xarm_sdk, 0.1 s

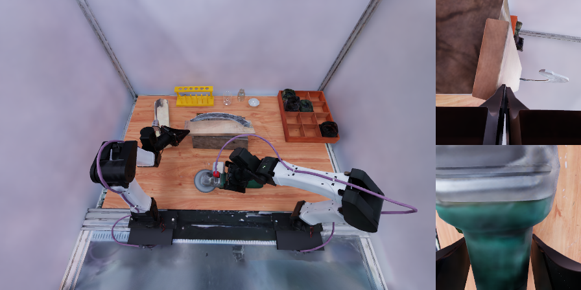R 153 -37 86, 10 55 -83, 100 -6 8, 63. L 390 189 125, 79 -57 -20, 16 -12 98, 0. Camera -116 13 857, 51 2 -86, 2 -100 -2
right.set_servo_cartesian([152.8, -37.1, 86.1, 174.4, -33.4, 89.9])
right.set_gripper_position(609)
left.set_servo_cartesian([390.5, 188.5, 124.8, 101.7, -0.1, 54.2])
left.set_gripper_position(0)

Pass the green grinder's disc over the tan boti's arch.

right.set_servo_cartesian([135.5, -35.9, 66.2, 180.8, -31.8, 89.4])
right.set_gripper_position(205)
left.set_servo_cartesian([381.8, 189.3, 97.2, 107.5, 2.9, 54.5])
